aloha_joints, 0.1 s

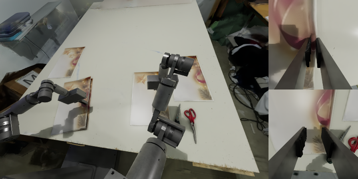R joints 143 -53 -75 -74 2 133 -25, 549 -610 137, 0 0 -100, 9 -100 0, 27. L joints 38 113 -51 -47 -18 92 -77, 467 -41 49, 7 -24 -97, 27 -93 25, 8. Camera 179 -565 776, 51 17 -84, 14 -98 -12
[0.657, 1.968, -0.886, -0.816, -0.321, 1.607, -1.351, 0.09, 2.499, -0.917, -1.314, -1.293, 0.041, 2.314, -0.433, 0.28]

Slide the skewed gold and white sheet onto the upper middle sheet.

[0.648, 1.981, -0.875, -0.788, -0.331, 1.581, -1.357, 0.00, 2.499, -0.917, -1.314, -1.293, 0.041, 2.314, -0.433, 0.28]
